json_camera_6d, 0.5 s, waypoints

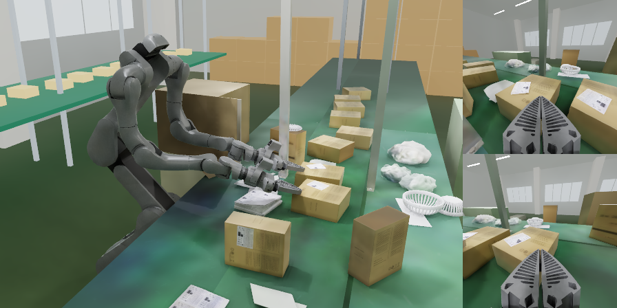R 289 160 1865, 95 31 6, -5 34 -94, 2. L 339 73 2079, 93 27 24, 14 34 -93, 0. Camera 893, 0 -94 -34
{"right": {"position": [0.289, 0.160, 1.865], "rotation": [0.312, -0.886, -0.344, -0.055, 0.344, -0.937], "gripper": 0.002}, "left": {"position": [0.339, 0.073, 2.079], "rotation": [0.337, -0.899, -0.280, 0.137, 0.341, -0.930], "gripper": 0.000}}

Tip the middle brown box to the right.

{"right": {"position": [0.264, 0.183, 1.846], "rotation": [0.338, -0.879, -0.335, -0.046, 0.341, -0.939], "gripper": 0.000}, "left": {"position": [0.339, 0.073, 2.080], "rotation": [0.337, -0.899, -0.279, 0.137, 0.340, -0.930], "gripper": 0.000}}
